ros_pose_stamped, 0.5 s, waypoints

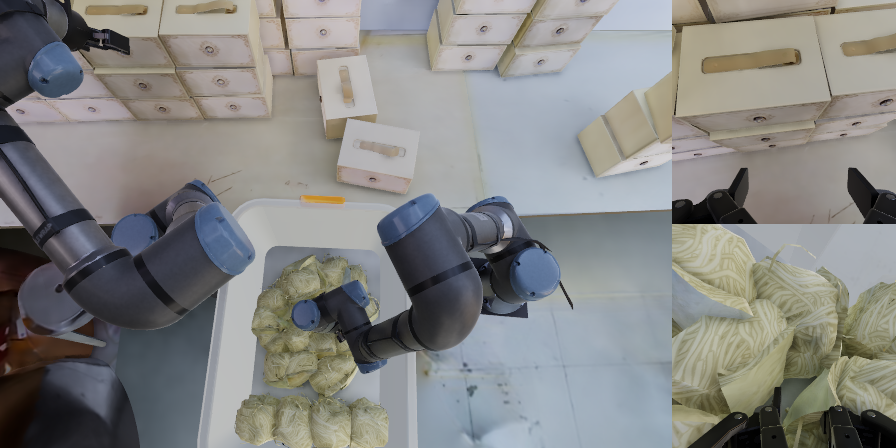R -130 -35 -180, 1 -30 -95, -79 -59 18, 34. L 375 529 411, 47 -1 -88, -2 -100 0, 87. Camera -200 -15 1087, 31 2 -95, 9 -100 1
right_pose: {position: {x: -0.1305, y: -0.0353, z: -0.1800}, orientation: {x: 0.888, y: -0.434, z: 0.072, w: 0.136}}
right_gripper: {position: 0.0335}
left_pose: {position: {x: 0.3748, y: 0.5291, z: 0.4112}, orientation: {x: 0.970, y: -0.012, z: 0.241, w: 0.004}}
left_gripper: {position: 0.0874}

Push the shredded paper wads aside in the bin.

right_pose: {position: {x: -0.1204, y: -0.0090, z: -0.1923}, orientation: {x: 0.872, y: -0.477, z: 0.054, w: 0.093}}
right_gripper: {position: 0.0106}
left_pose: {position: {x: 0.3748, y: 0.5291, z: 0.4113}, orientation: {x: 0.970, y: -0.012, z: 0.241, w: 0.004}}
